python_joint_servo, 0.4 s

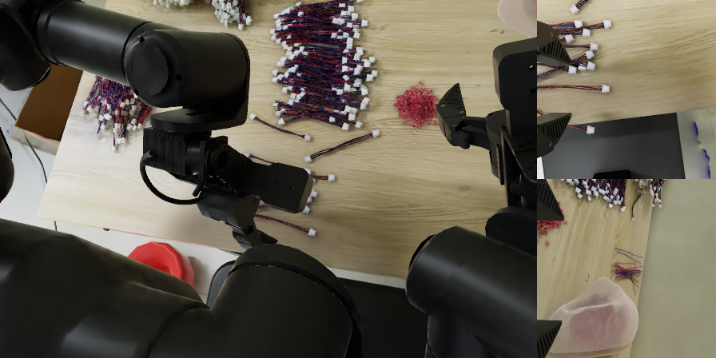R joints 29 -9 -35 -155 -5 68 43, 368 -342 137, 78 22 -59, 26 -97 -1, 108. L joints -79 7 -97 -107 132 83 58, 176 -47 44, -1 0 -100, -99 13 0, 57. Camera 52 -348 742, 23 41 -88, 21 -91 -37
right.servo_j([0.500, -0.165, -0.605, -2.712, -0.082, 1.184, 0.757])
right.gripper.move(0.108)
left.servo_j([-1.378, 0.115, -1.692, -1.874, 2.308, 1.441, 1.011])
left.gripper.move(0.057)

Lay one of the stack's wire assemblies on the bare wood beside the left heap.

left.servo_j([-1.397, 0.129, -1.720, -1.897, 2.241, 1.415, 0.934])
left.gripper.move(0.015)
